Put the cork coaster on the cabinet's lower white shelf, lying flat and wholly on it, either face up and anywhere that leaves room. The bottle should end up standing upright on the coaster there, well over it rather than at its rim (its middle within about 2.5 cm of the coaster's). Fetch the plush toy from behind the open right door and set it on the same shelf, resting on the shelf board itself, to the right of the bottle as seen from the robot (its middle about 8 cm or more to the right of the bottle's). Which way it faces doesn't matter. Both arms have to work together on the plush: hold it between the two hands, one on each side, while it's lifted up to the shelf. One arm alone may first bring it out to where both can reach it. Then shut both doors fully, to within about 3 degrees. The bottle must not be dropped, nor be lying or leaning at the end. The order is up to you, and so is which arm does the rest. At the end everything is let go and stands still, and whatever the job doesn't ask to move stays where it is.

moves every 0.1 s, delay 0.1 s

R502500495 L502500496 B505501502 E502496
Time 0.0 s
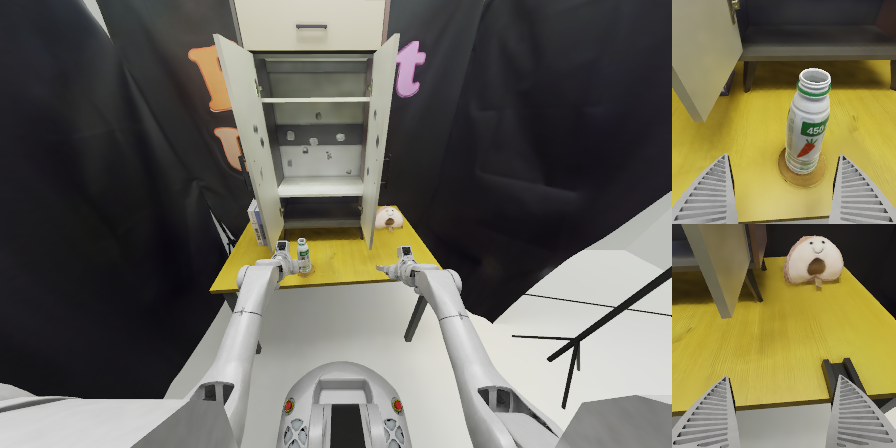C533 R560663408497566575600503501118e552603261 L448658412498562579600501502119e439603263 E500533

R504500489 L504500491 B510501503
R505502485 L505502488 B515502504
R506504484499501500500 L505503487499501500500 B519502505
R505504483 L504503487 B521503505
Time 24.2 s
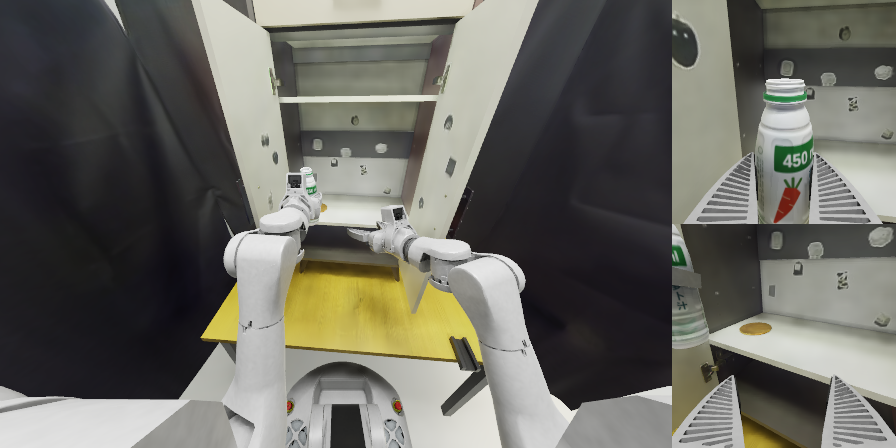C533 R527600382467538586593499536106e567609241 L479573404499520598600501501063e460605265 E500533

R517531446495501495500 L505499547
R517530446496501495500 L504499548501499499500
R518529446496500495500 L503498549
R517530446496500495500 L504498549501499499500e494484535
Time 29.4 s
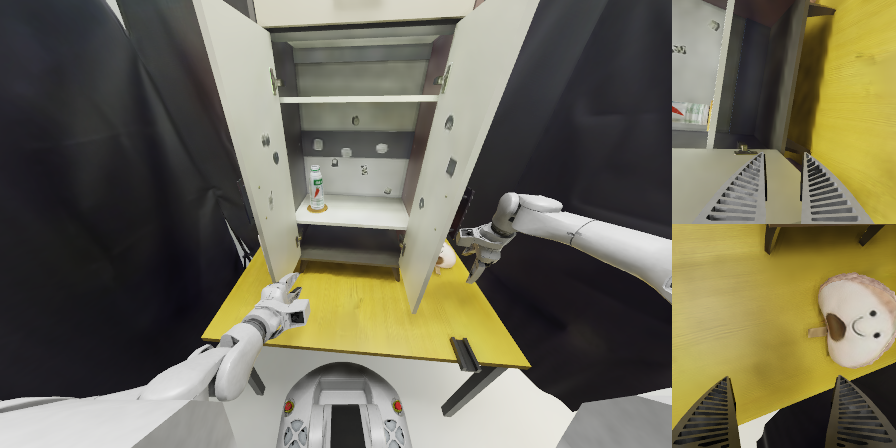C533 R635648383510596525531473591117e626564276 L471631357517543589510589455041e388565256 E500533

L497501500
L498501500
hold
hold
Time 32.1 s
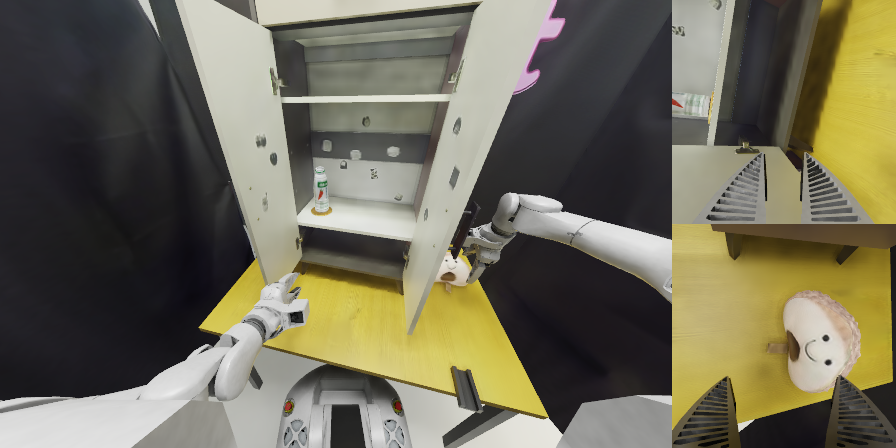C533 R632642386509596525530473592117e624559279 L468626359516543589511589455041e386560257 E500533

B511480515
B511480515
B511480516
B510480516
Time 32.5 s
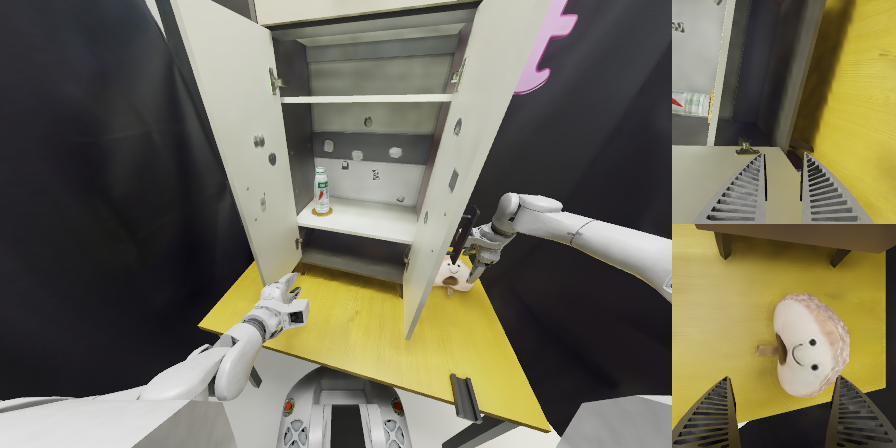C533 R635645383509596525531473591117e626562277 L470629357517543589510589455041e387563256 E500533

B510480516
B510480516
B511480516
B511480516
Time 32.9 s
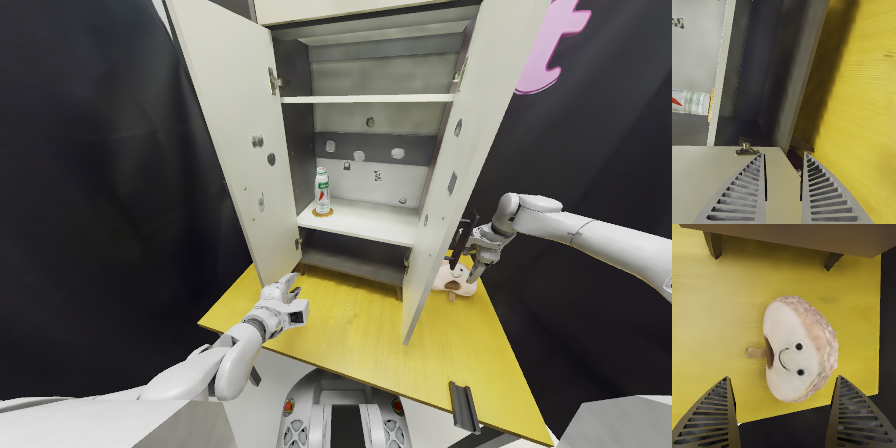C533 R631644387509596525530473591117e623560281 L467627361516543589510589455041e384561260 E500533

B511480516
B511480516
B511480516
B508485511
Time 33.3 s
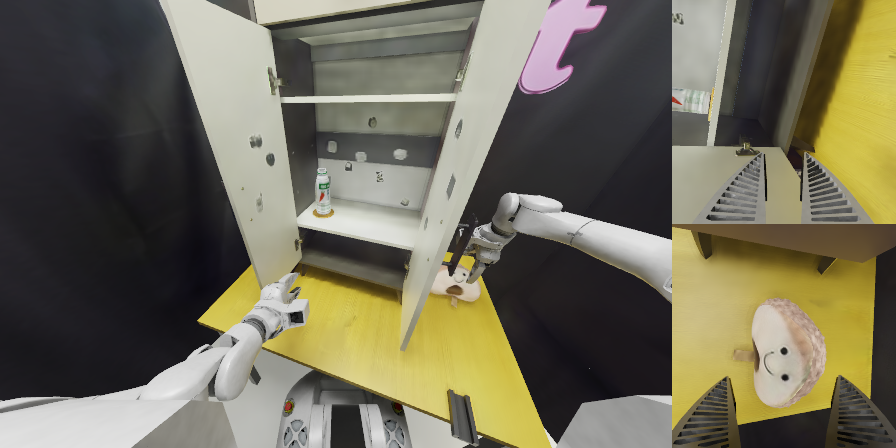C533 R631643391509596525529473592117e624559284 L467626363515543589511589455041e385560261 E500533

B506489507
B504493503
hold
hold
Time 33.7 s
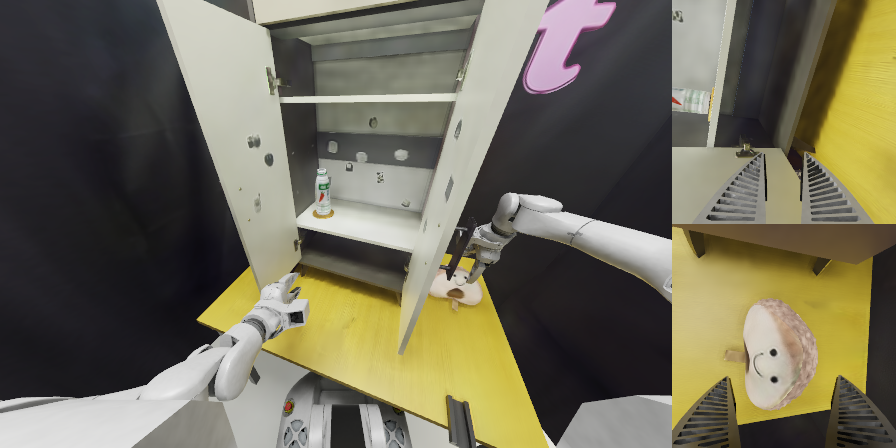C533 R632643386509596525530473592117e624560280 L467627358516543589511589455041e386561256 E500533

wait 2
R500506502
R500512503499500501500
R499524506499499503500
R499532509499498503500
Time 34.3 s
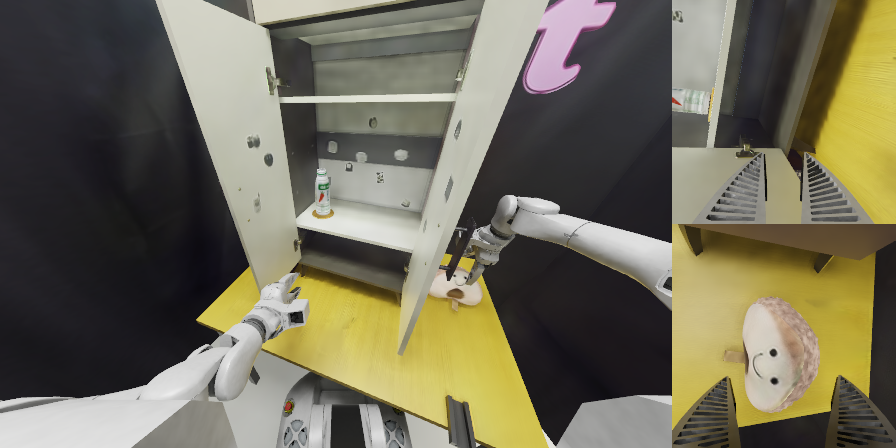C533 R632647387508597525530474592117e623561281 L467627358516543589511589455041e386561256 E500533

R497536508499498504500
R497534509499498504500
R497528508499498502500
R496522508
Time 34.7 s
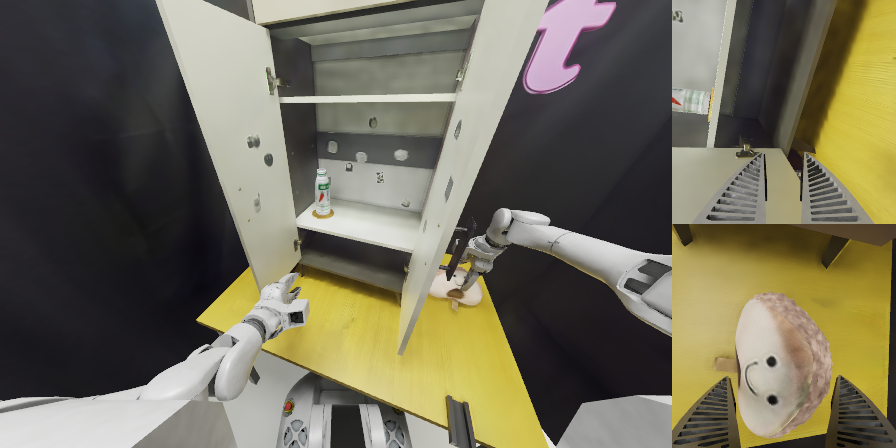C533 R633660389504597523530477592117e617565286 L467627358516543589511589455041e386561256 E500533

R498515506e493501508
R498510503e497499505
R497502499500500501500
R495501494500501502500
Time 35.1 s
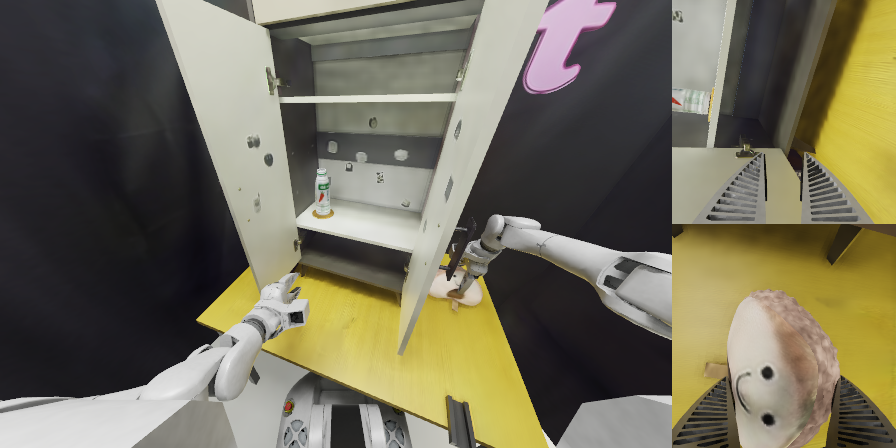C533 R632665391503597523529477593119e615566288 L467627358516543589511589455041e386561256 E500533

R494501484498503503495
R495502476497505503495
R493502470496509504495
R492503466496512505495
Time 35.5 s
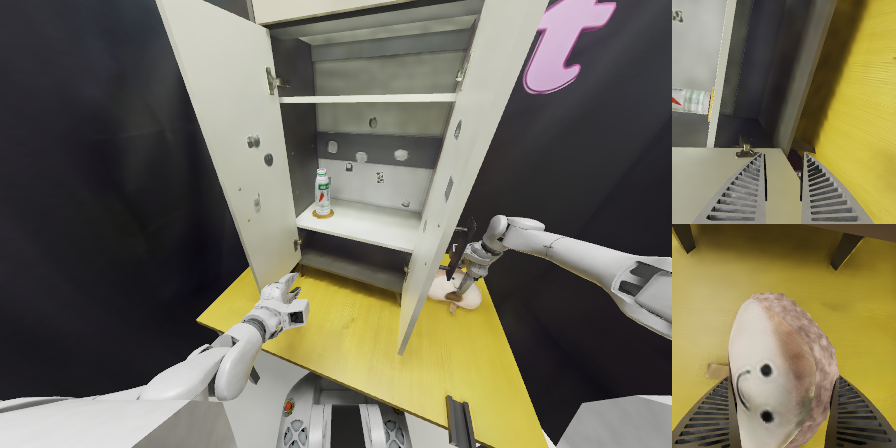C533 R628664385500598521537480591114e618566283 L467627358516543589511589455041e386561256 E500533

R491503463495513505495
R492504462495513505495
R491504463496514505500
R491505462496515505500
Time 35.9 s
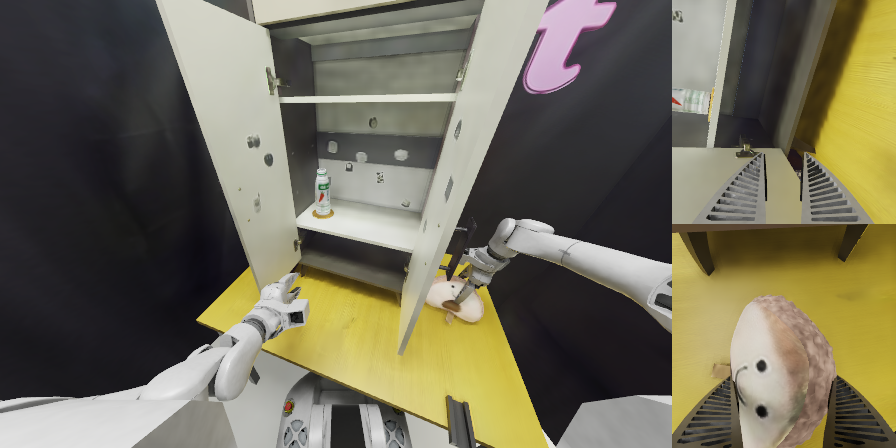C533 R624664374496598518553487584109e623565276 L467627358516543589511589455041e386561256 E500533

R490505461497516504500
R490505460498517504500
R491507459499517504500
R492508459498517503500
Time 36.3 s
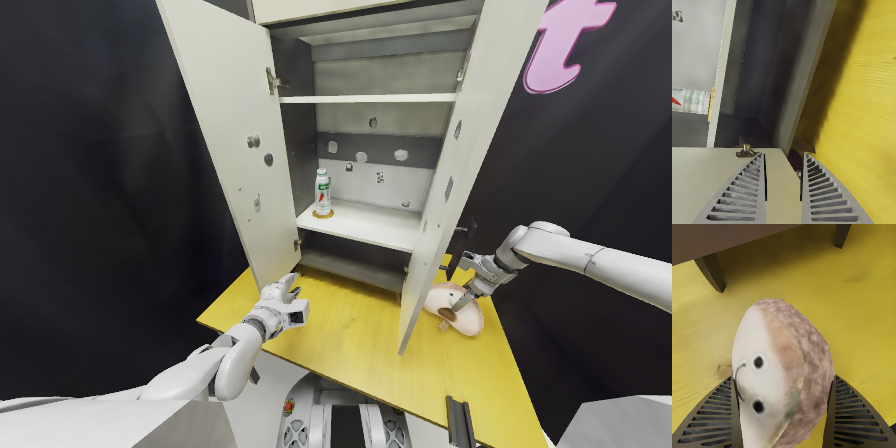C533 R618662362491598520574493567109e628562266 L467627358516543589511589455041e386561256 E500533

R493509460497512501507
R493508464497507501507
R495500474498502502509
R498494481498500502506e503496488
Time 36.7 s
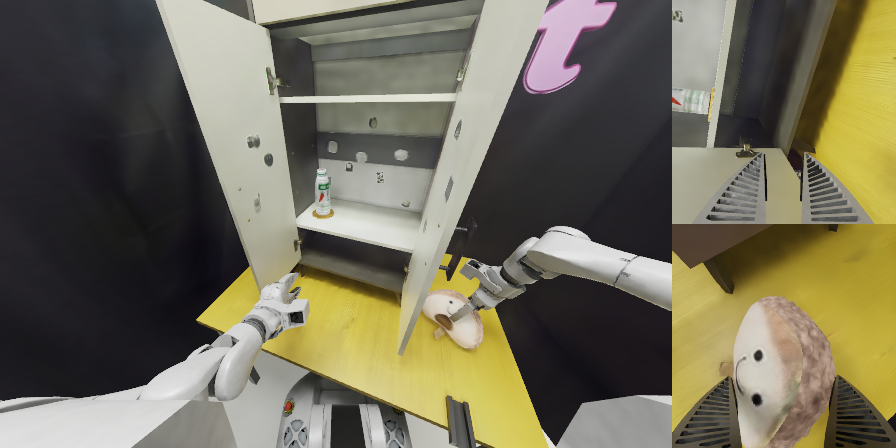C533 R615663351491598519582497557115e630560259 L467627358516543589511589455041e386561256 E500533

R501488491496498505500e501498500
R501492488491497509500
R504485503491495513500
R506479514492494514500
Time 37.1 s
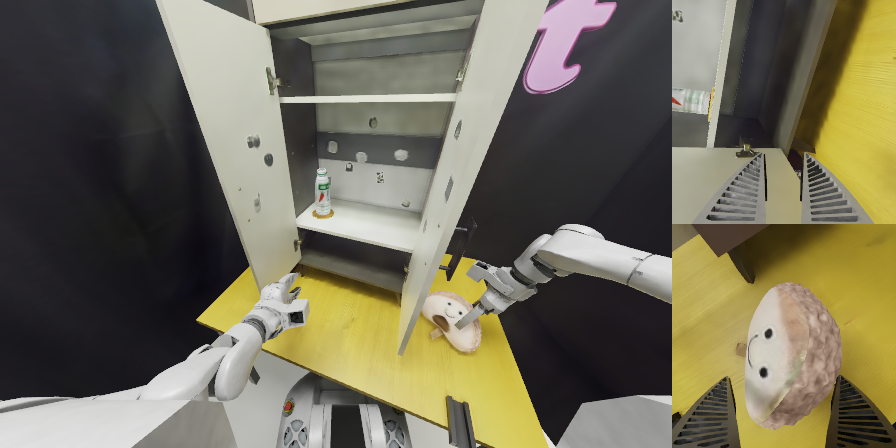C533 R614660345481598508580511560117e631559260 L467627358516543589511589455041e386561256 E500533

R503480518495496511500
R500484518498497509500
R500492511500498505500
R500496507
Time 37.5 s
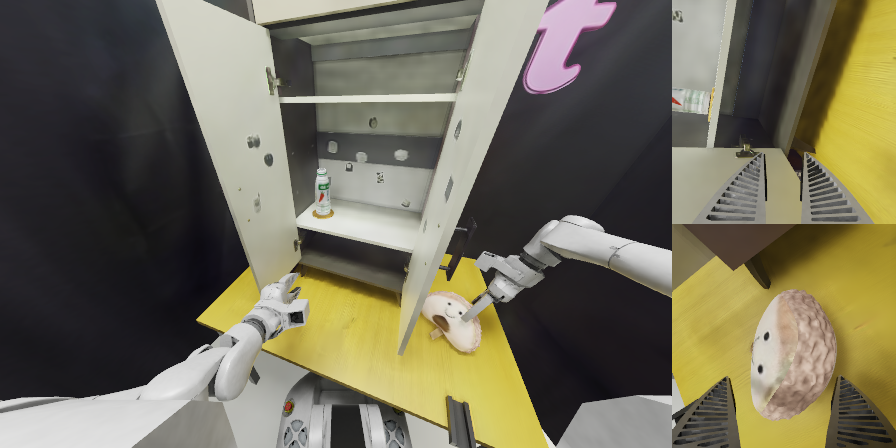C533 R616655348467594499574527562117e628561270 L467627358516543589511589455041e386561256 E500533

hold
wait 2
R498503502500501500500
R497507503
R495515504500504499500
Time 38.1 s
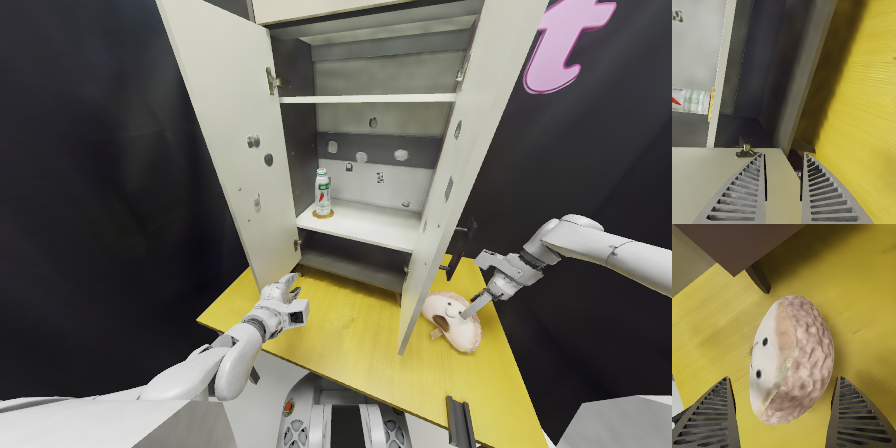C533 R615655349466594499574527562117e627562271 L467627358516543589511589455041e386561256 E500533

R493520504500507499500
R489523502500507500500
R489524501499507500500e496508500
R491519499499505501500e497505501
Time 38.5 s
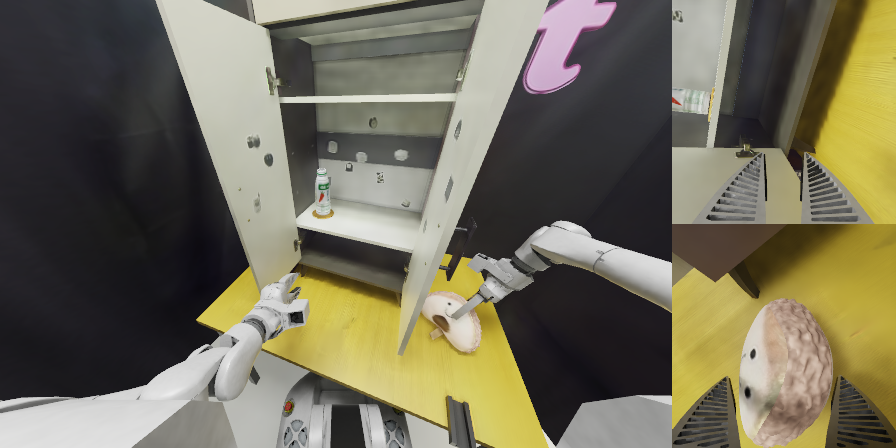C533 R613662352467594503579526556118e625565271 L467627358516543589511589455041e386561256 E500533

R495510502500504500500
R498505502500502500493
R498504497499501500493
R499502497499500500485
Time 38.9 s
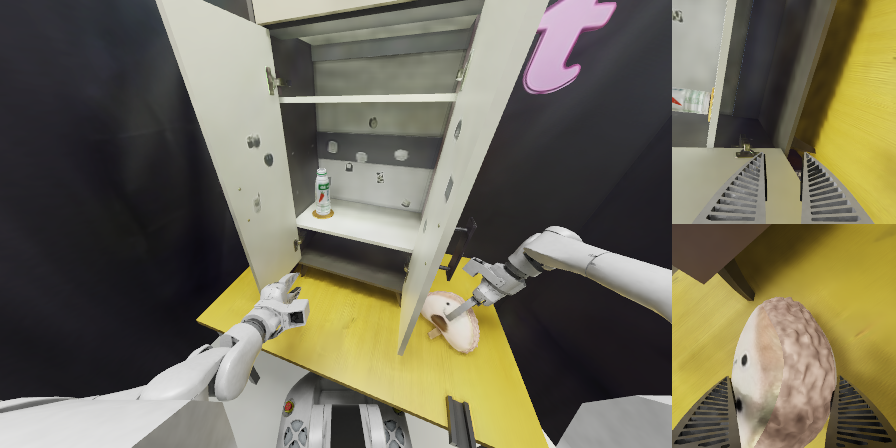C533 R611666353467594505581526553112e624566271 L467627358516543589511589455041e386561256 E500533

R500502498499500500485
R500502498499500500485
R500502498500500500485
R500501498500500500493
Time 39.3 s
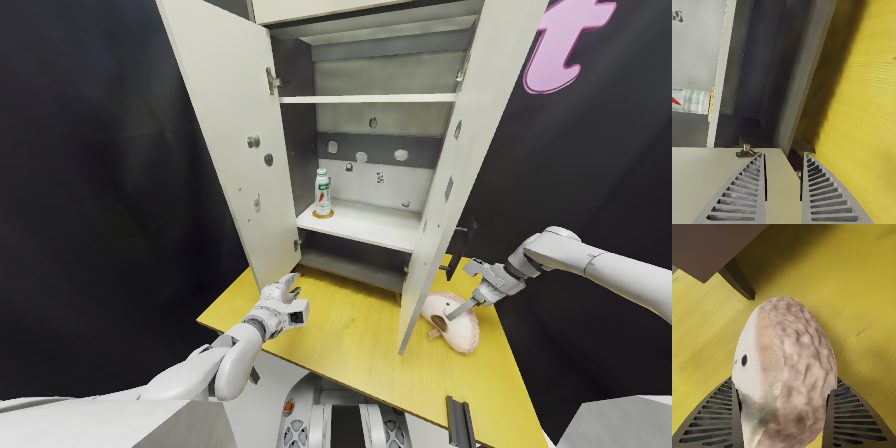C533 R611666352467594504581526553106e624567271 L467627358516543589511589455041e386561256 E500533

R501501498500500500493
R501501499500500500493
hold
R501498499
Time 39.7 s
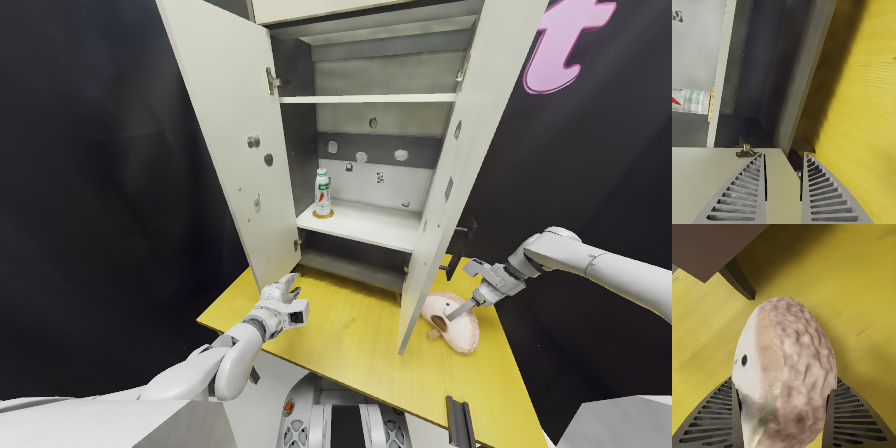C533 R611666352467594504581526553106e624566271 L467627358516543589511589455041e386561256 E500533

R502494498
R505485498500500498490
R507476498501501497490
R509470498504501494490
R511469495505500491490
